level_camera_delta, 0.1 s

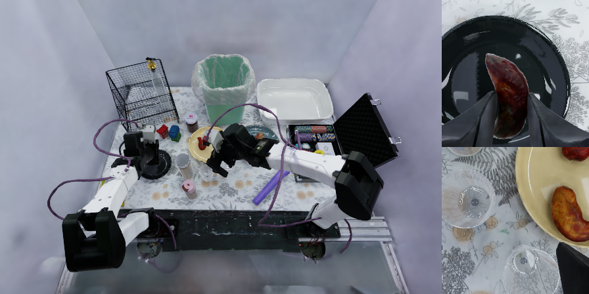R -24 714 355, -70 67 27, 33 -3 94, 90. L -296 764 400, -1 73 68, 100 2 -1, 22. Camera 848, -2 87 50, 100 2 0

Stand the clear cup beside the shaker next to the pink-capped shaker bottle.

R483504496498507499501 L500500500500500500495
